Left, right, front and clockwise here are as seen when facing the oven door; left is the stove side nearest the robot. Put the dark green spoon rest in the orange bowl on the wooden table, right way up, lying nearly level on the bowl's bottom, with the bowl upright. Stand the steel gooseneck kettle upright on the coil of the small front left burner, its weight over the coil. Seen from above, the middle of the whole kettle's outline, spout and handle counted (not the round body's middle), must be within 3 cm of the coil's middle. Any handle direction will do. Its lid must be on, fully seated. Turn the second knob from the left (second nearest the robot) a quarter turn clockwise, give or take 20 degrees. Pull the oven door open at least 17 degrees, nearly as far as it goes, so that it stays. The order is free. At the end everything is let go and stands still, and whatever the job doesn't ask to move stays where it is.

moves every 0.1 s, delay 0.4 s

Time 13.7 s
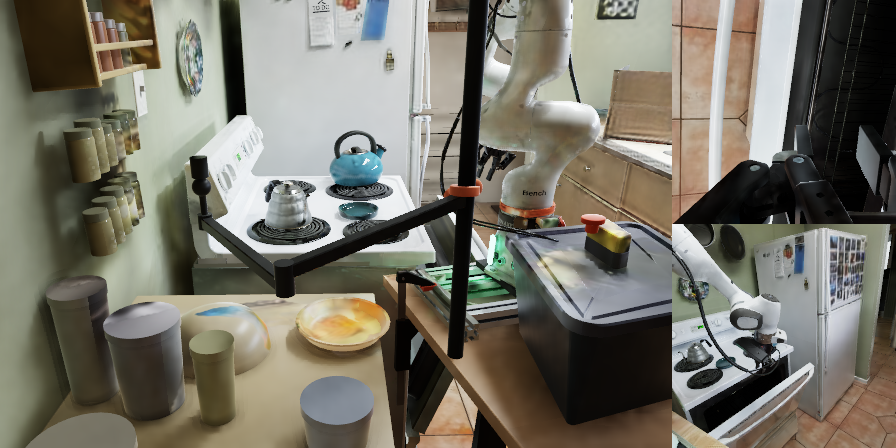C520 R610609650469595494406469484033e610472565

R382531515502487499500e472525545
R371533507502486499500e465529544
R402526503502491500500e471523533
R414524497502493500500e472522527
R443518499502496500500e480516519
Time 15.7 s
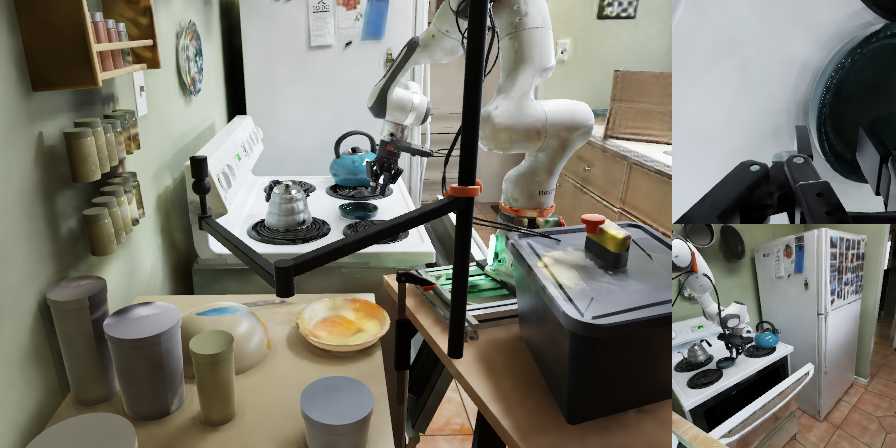C520 R531625656475596485418470451033e592485588

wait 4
R499504499
R497509498
R495515497
R493521498
R493524498
R493526499
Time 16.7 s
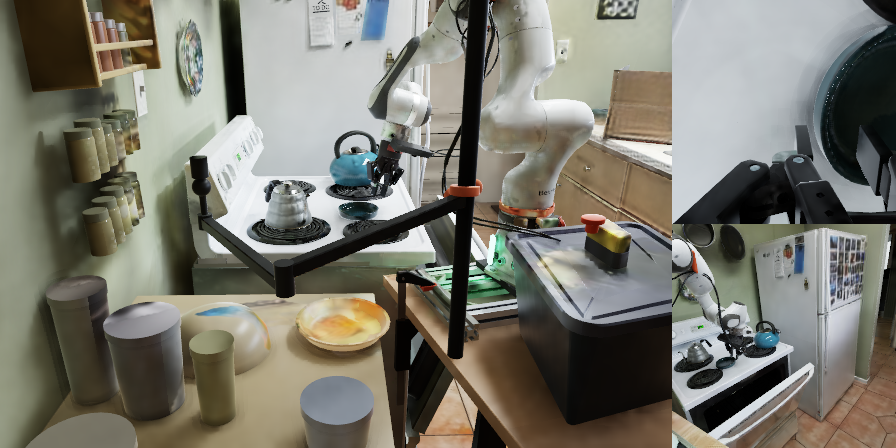C520 R532625656475596485418471451033e592485588

R493525500
R493523501
R494516502
R495509504
R495505505
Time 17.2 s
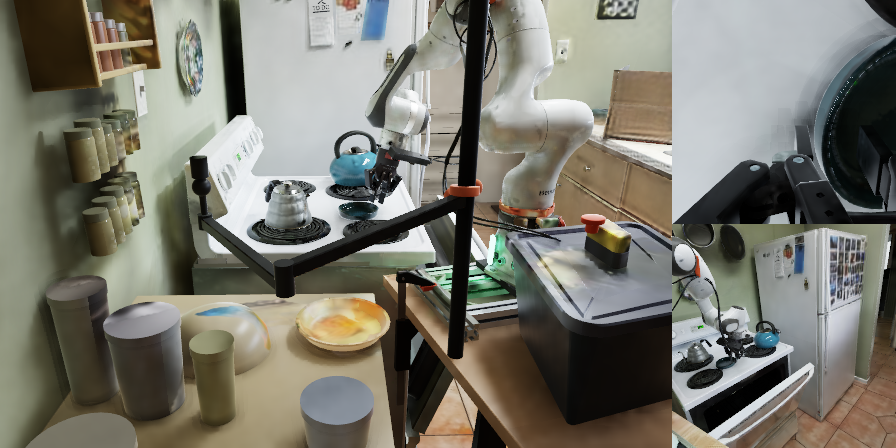C520 R530632654475596485418471450033e591488591

R496502506
R496502506500500501467
R496502506499500501467
R496502505499500500470
R497502503499500500479
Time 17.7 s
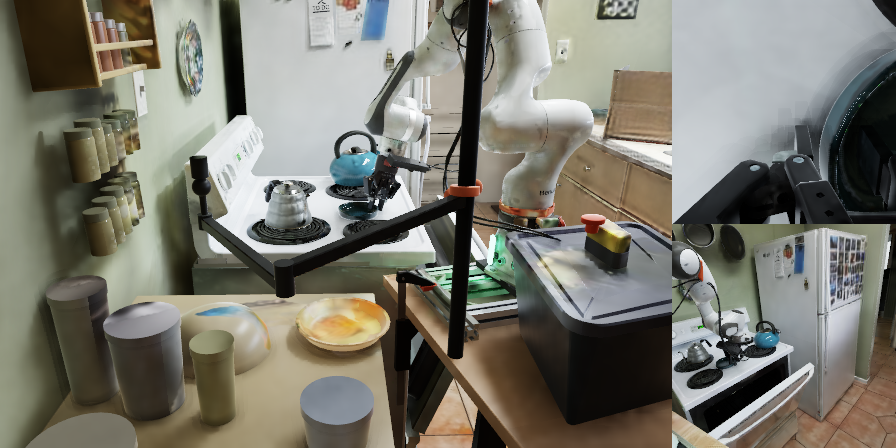C520 R530636652476596485418471450033e590490593

R499502501499500500489
R500501499499500500493
R500501498499500500493
R501501497499500500493
R501501497
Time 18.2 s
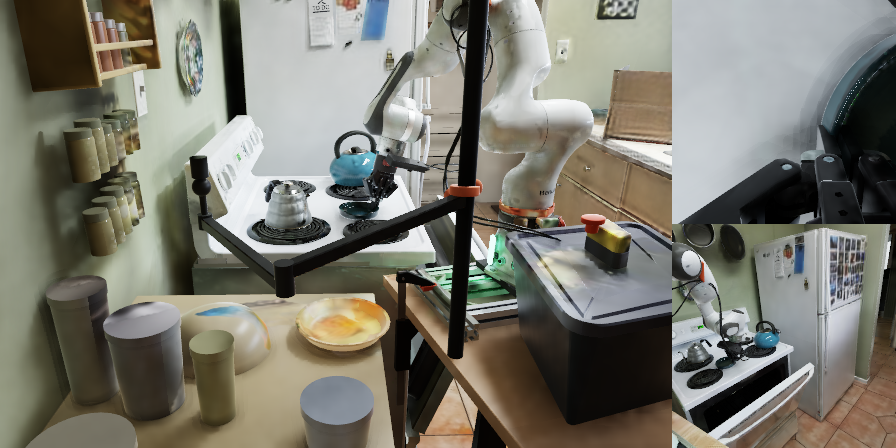C520 R528636654475596486418471450007e590491594

R501501497
R501501497
R501501497
R501492497
R501483497
R501466498
R501449499
R501430499
R503417497
R504410492
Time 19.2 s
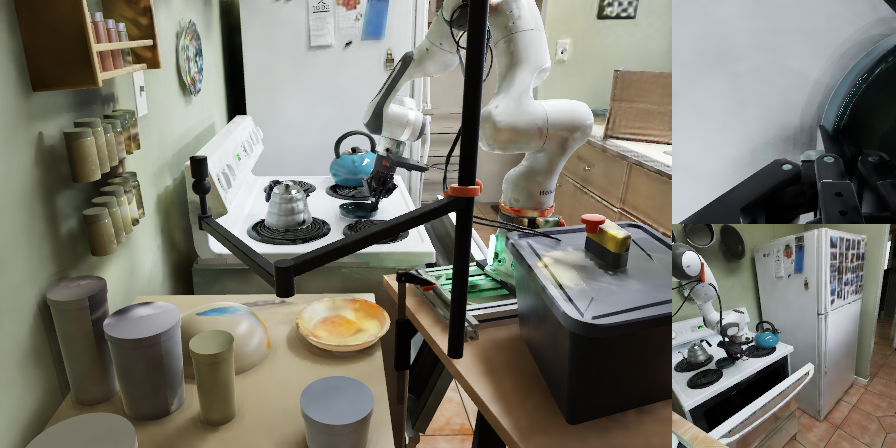C520 R528636654475596484418471450007e590490593

R505408488
R505412484
R505417482
R504433483
R503447485
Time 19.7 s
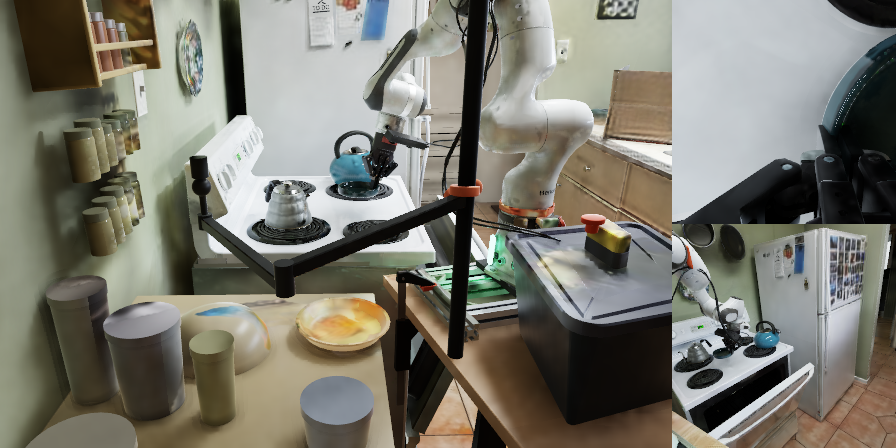C520 R528616654476596483418471450007e592482583

R502466488
R501480491
R501489493
R500492494
R500492495
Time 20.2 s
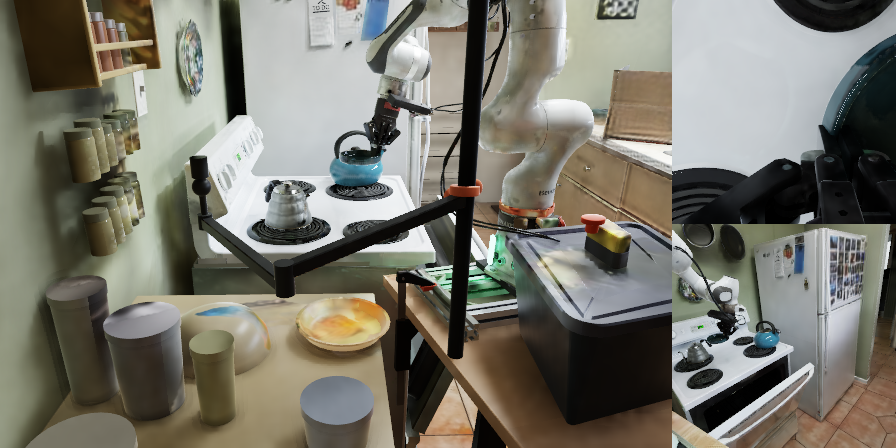C520 R529592651477596484418472450007e595474568

R500491496
R500492498
R500495499
hold
hold
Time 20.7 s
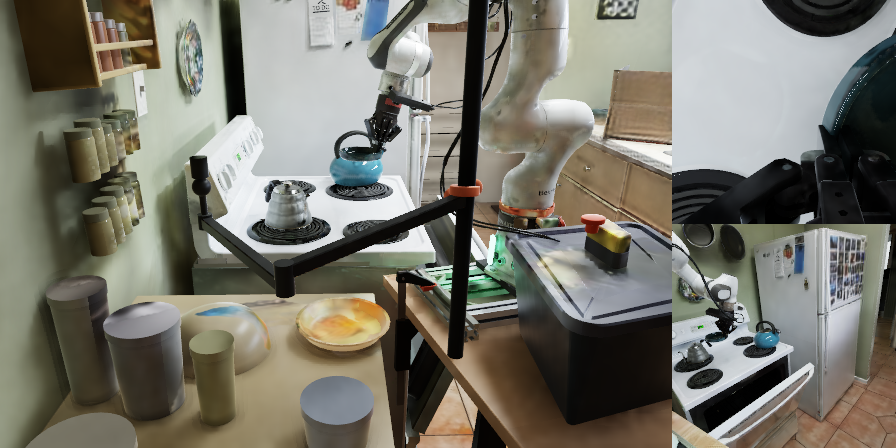C520 R529590650476596483418471451007e596473565

R500502502
R499502503
R499502503
R498502503
R498502503
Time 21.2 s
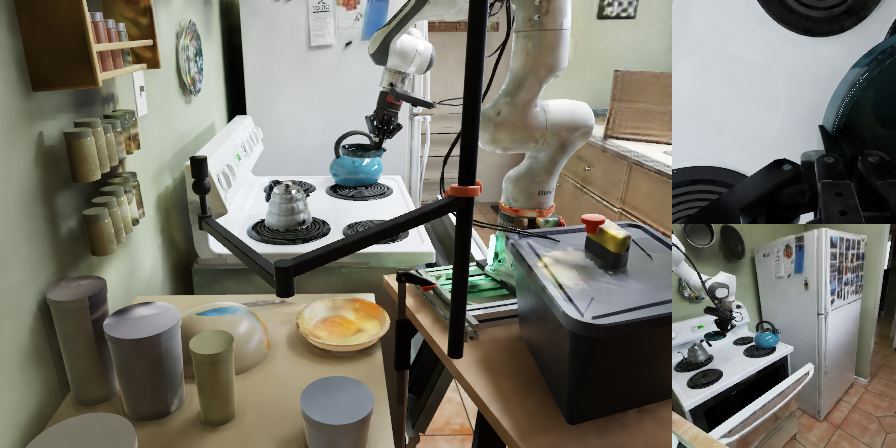C520 R530587648475596485418471451007e596472563

R498502503
R498502502
R498502501
R498501501
hold
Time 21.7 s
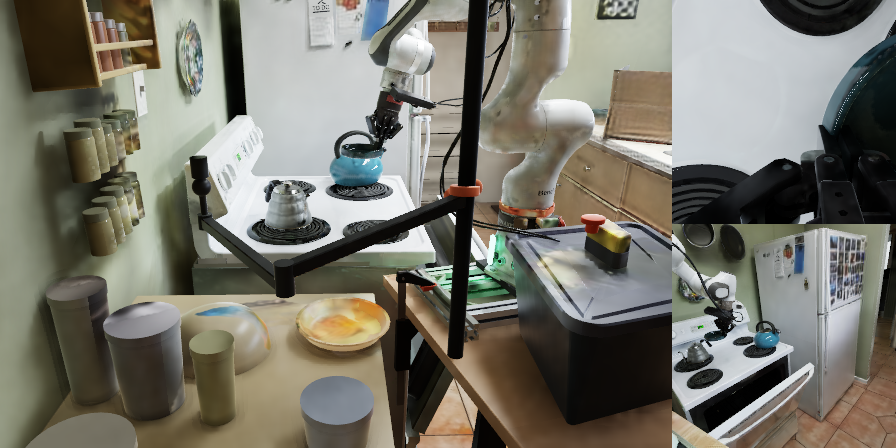C520 R530587649475596485418471450007e596472563

hold
R499499501
R499499501
R499499501
R499499501
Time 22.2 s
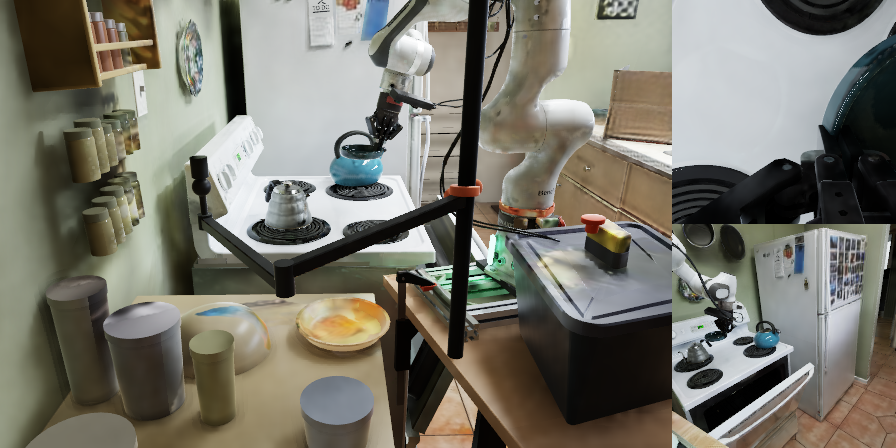C520 R530588649475596485418471450007e596472563

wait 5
R492501493499498500493e498500500
R472503476499492500493e494500497
R443507447499484500493e489500493
R415512411499475500493e483500487
R433510425500480500493e487499488
R427513398500474499493e485499482
R427516369501468499493e485498476
R448513395501475499493e489498480
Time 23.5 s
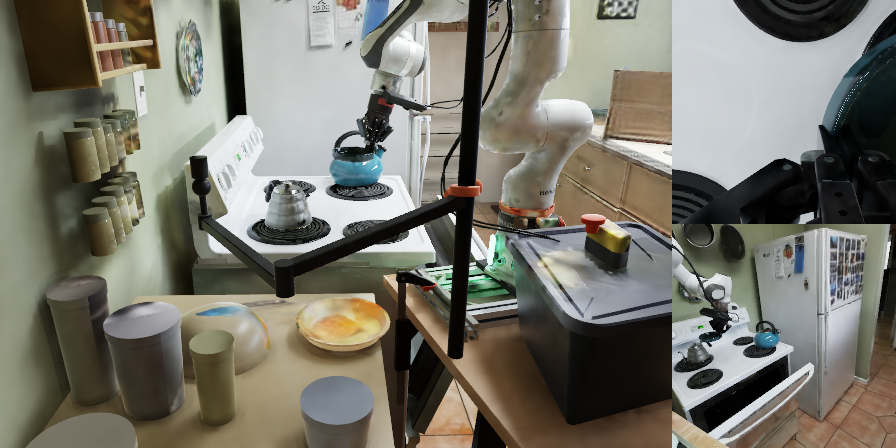C520 R519589641476595482424470443007e594473563

R449516363502468500493e488498473
R461517337502463500493e490497468
R478513374502471500493e495497474
R489514350502467500493e497497469
R508514340502464501493e500497467
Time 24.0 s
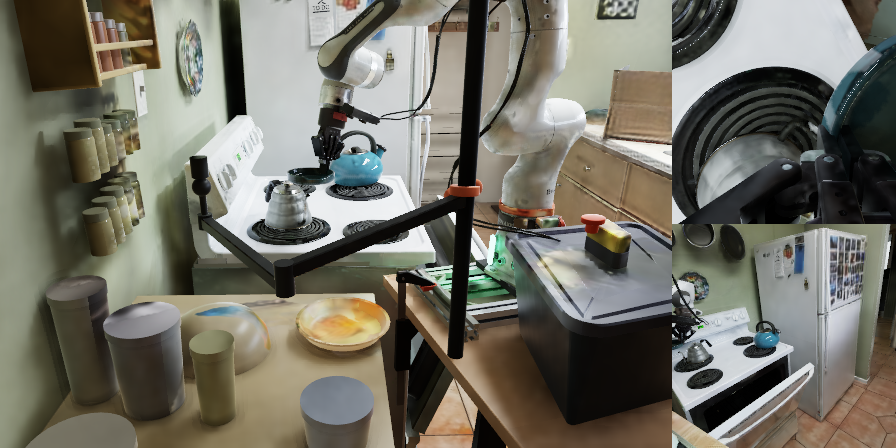C520 R489593597485595473450469419007e587473557

R514511382502473501493e503497473
R528512371503470501493e505497471
R541511377503470501493e509497471
R551511379503469502493e511496471
R553510396503472502493e512496474
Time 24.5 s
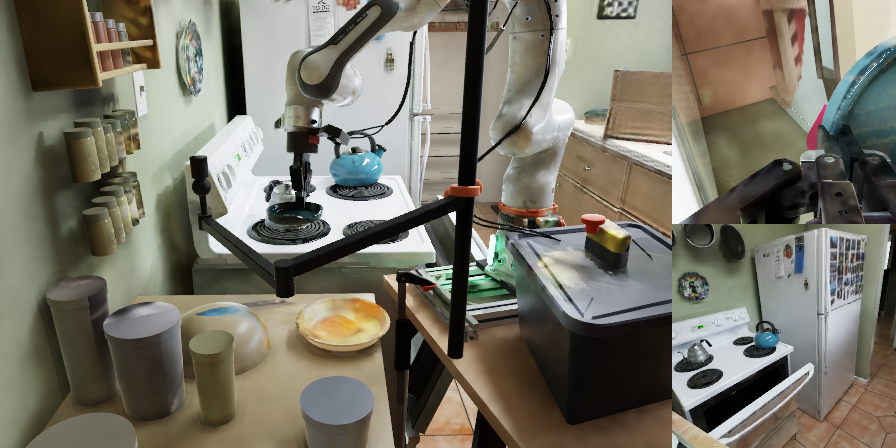C520 R481598537499595468491468406007e583473547

R543508432503480502493e512497481
R526505473503490502493e511497489
R511502500503496502493
R504501512502500502493
R503501513
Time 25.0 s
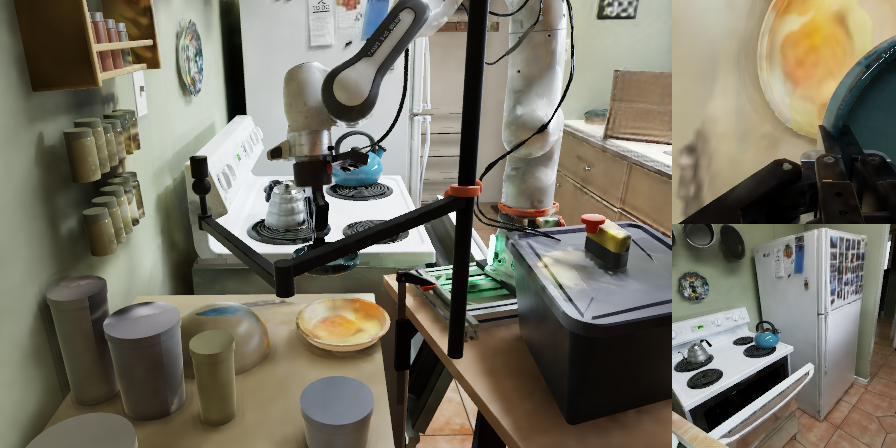C520 R497602487511595470528468410007e583472538

R503501512
R504501510
R504500508
R504499506
R503498503
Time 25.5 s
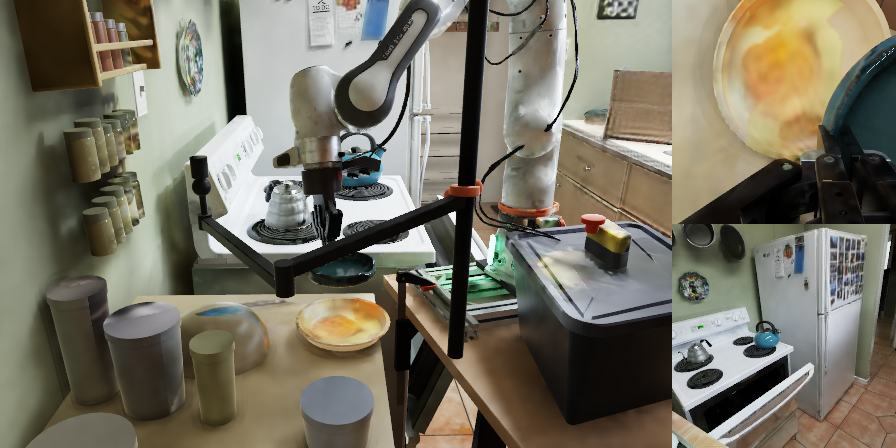C520 R501603482512595471534469411007e584472536

R501499501
hold
hold
R499501498
R499501498
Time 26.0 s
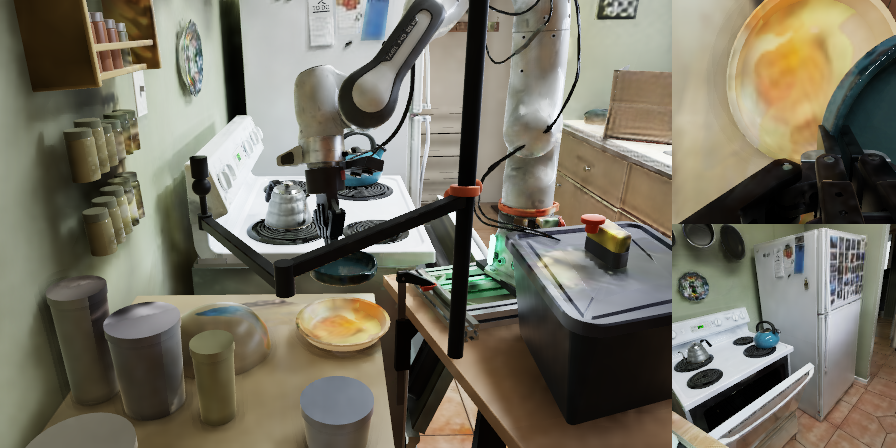C520 R502603484510596472534471411007e586472535

R499501498
R499501498
R499501498
R499501498
hold
R499509500
R499517501
R501531502
R502543505
R502538505
R502541506
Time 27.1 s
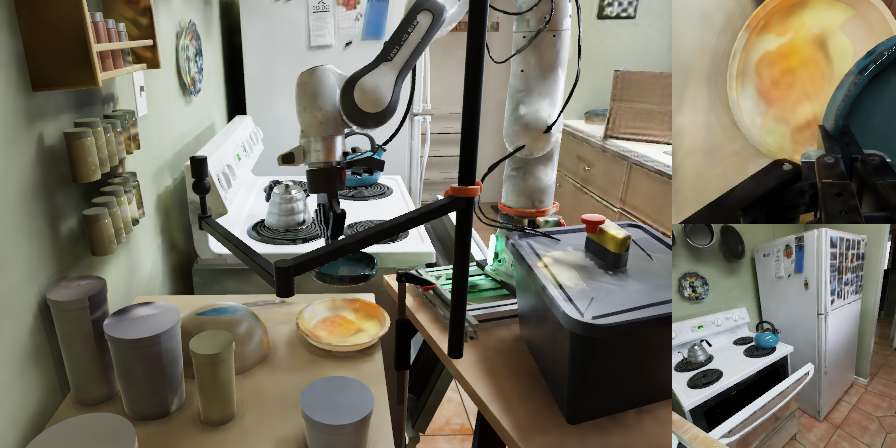C520 R502603484510596472534471411007e586472536

R501544506
R501535506
R501536504
R501536502
R501534501
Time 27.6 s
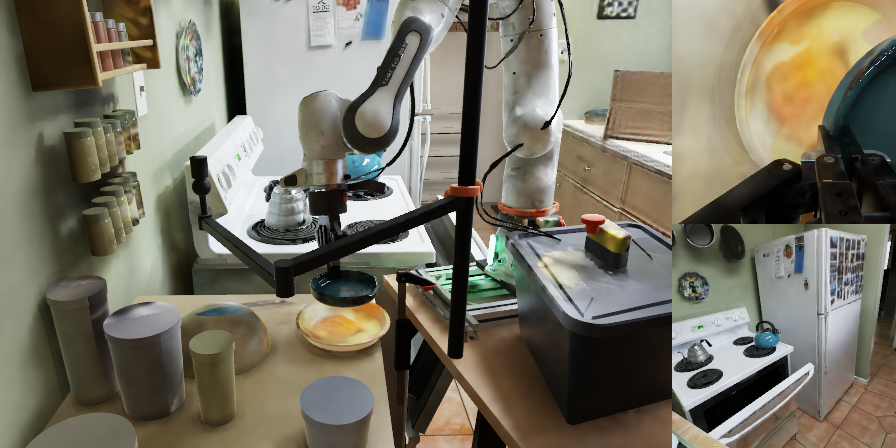C520 R502615485510595471534469411007e576475540

R502533500
R501529500
R500525500
R499517500
R498511500
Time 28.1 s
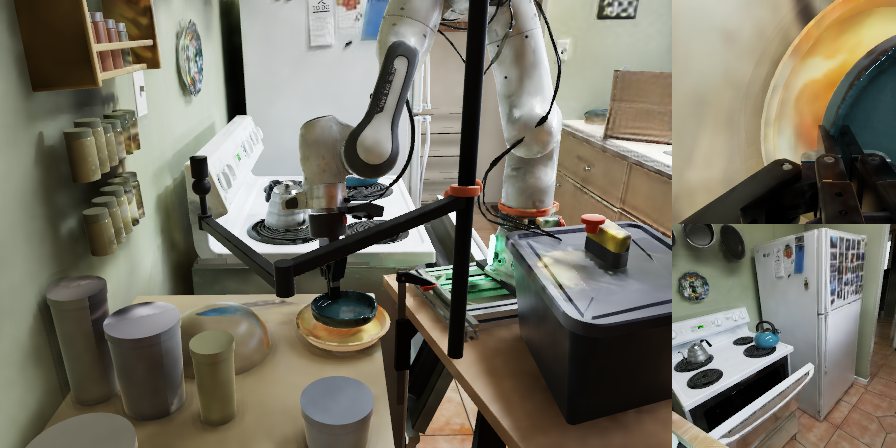C520 R502627486510595470534469411007e566480544

R498506500503499500494
R498503500503499500494
R498503501503499500514
R499503501503499500511
R499503501502500499510
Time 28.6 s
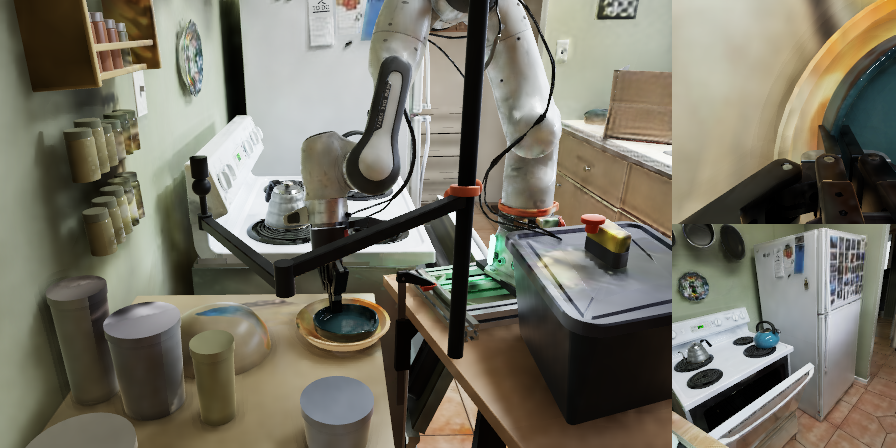C520 R503634486510595470534468411007e560484545

R501502501
R501502502
R502502501
R502501501
R502501500
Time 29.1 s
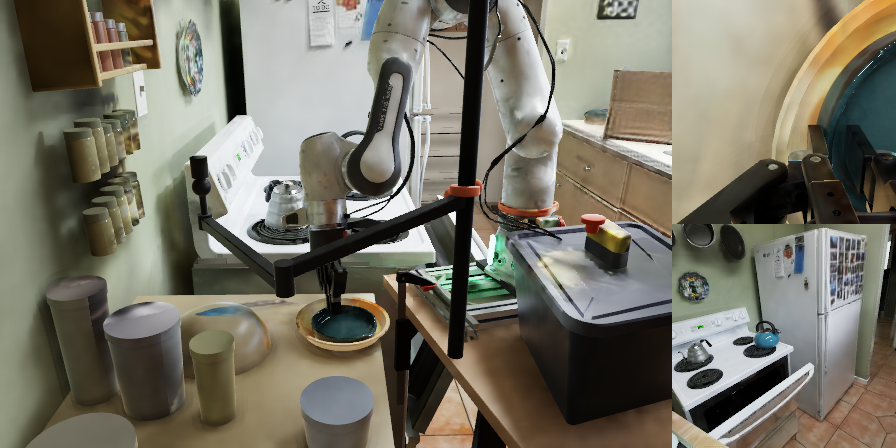C520 R502634486510595472534470411017e560485544

hold
hold
hold
hold
R500491503
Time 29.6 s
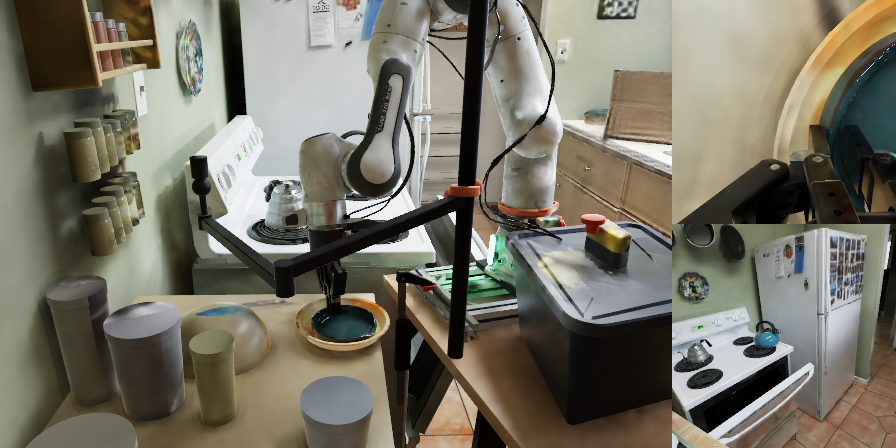C520 R502635486510596472534471411017e560485544

R499482506
R497467511500500501505
R497453516500500501505
R499437524500500501516
R502427531501500502512
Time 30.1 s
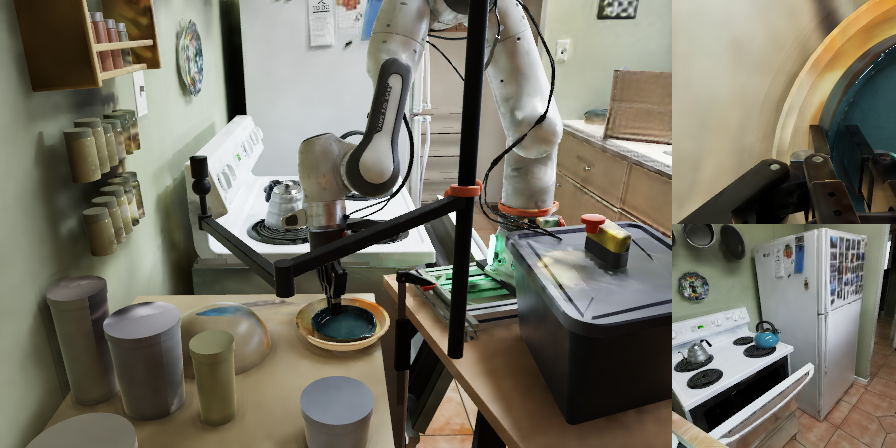C520 R502635486511595472534470411017e560484544

R503424540502503502521
R503425547504507503512
R502431554507514503519
R501437559508519504511
R500444560509522504516
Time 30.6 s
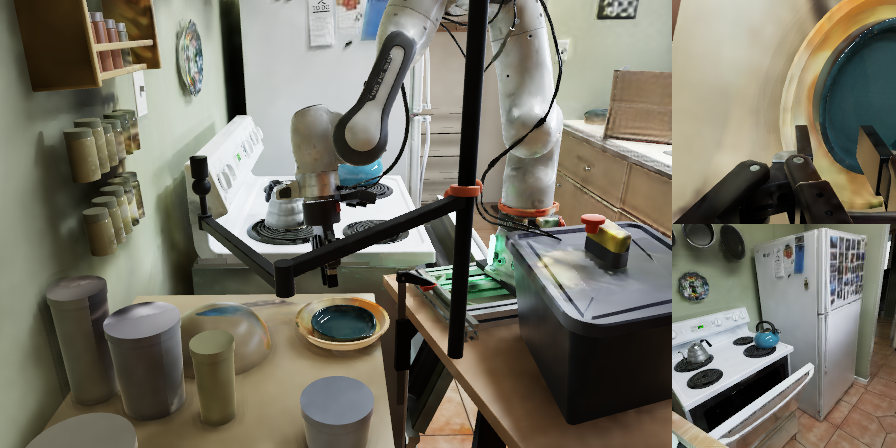C520 R500619493512595471532469410034e572477543

R500449560509524503508
R502461548507520502510
R503470537505517502500
R504483522503510501500
R504492511502506501500
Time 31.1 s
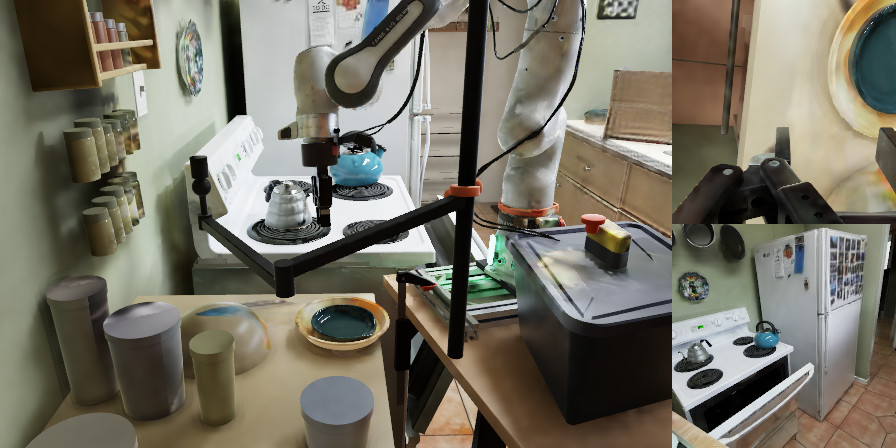C520 R496595512505597477515477404057e594470534

R504497505501503501500
R504500503
R504500502
R504500502
R504500502
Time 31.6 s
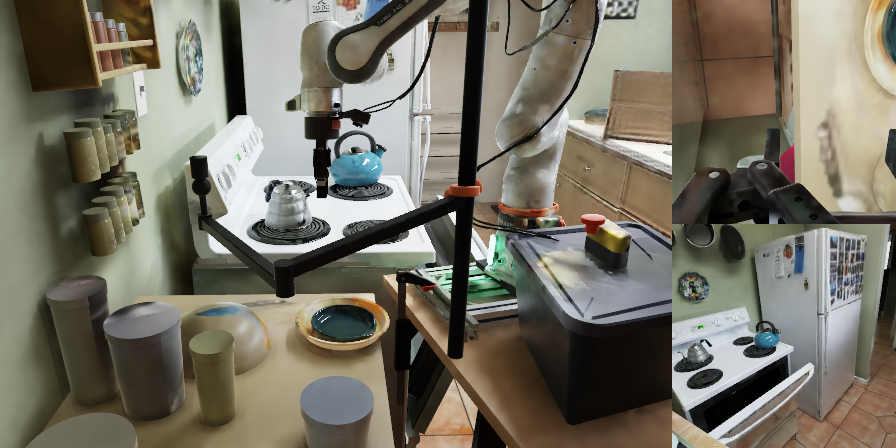C520 R495585523501598482500482402064e603469530

R503500501
R502500499
hold
hold
hold
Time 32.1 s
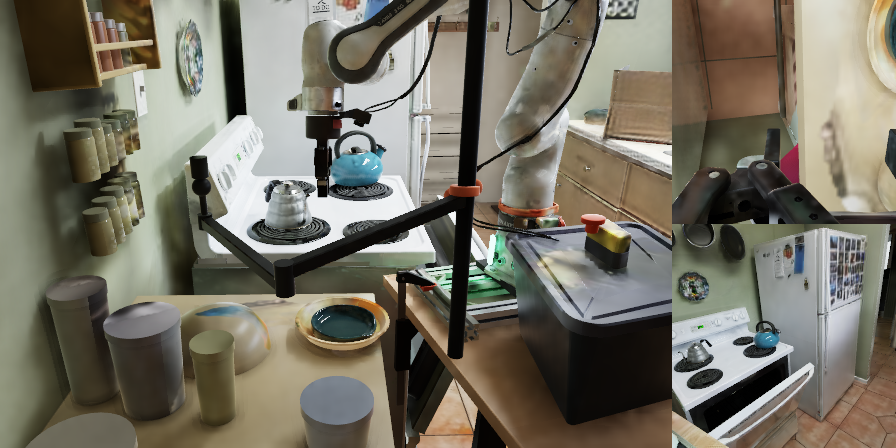C520 R495585524500598483498483402064e604469529

R498501500
R498501501
R498501500
R498501500
R498501499
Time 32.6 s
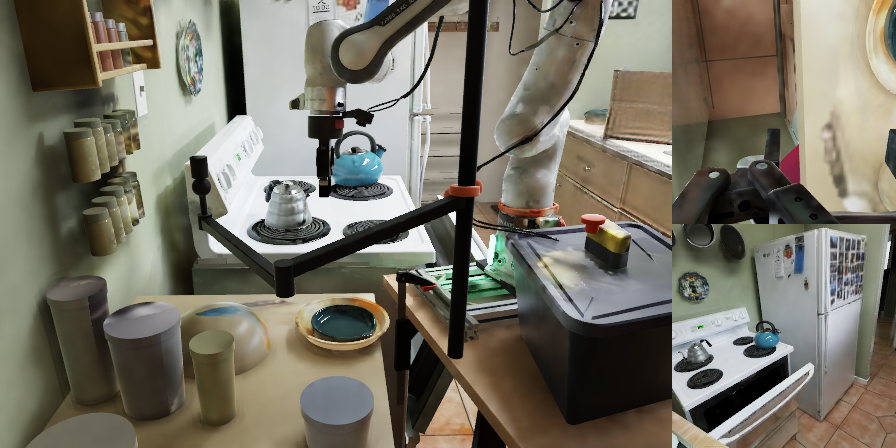C520 R496585523500599483498483402064e605469528

R498501499
R494500502500501500500e495500504
R483496508499504500500e486499512
R466491521498508500500e473500523
R447486538498513500500e458501538
R430485562498518499500e443505555
R419490587498523497500e430512569
